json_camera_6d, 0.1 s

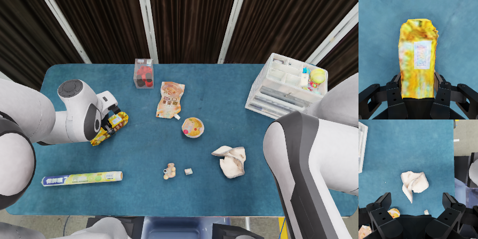R 277 82 565, -1 39 92, -13 91 -39, 85. L -305 31 879, 0 37 93, 65 71 -28, 50. Camera 861, 0 -37 -93
{"right": {"position": [0.277, 0.082, 0.565], "rotation": [0.992, 0.123, -0.037, -0.128, 0.913, -0.386], "gripper": 0.085}, "left": {"position": [-0.305, 0.031, 0.879], "rotation": [0.763, -0.602, 0.235, 0.646, 0.709, -0.281], "gripper": 0.050}}

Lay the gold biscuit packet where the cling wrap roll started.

{"right": {"position": [0.277, 0.082, 0.565], "rotation": [0.992, 0.123, -0.037, -0.128, 0.913, -0.387], "gripper": 0.085}, "left": {"position": [-0.305, 0.032, 0.877], "rotation": [0.764, -0.601, 0.234, 0.645, 0.711, -0.281], "gripper": 0.061}}
